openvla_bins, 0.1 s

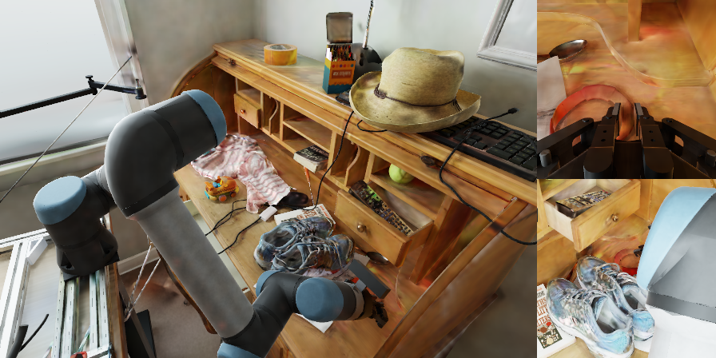R 266 310 762, 62 31 72, 54 50 -68, 15. Camera 856, 0 -81 -58

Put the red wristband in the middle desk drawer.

128 128 128 128 128 127 1
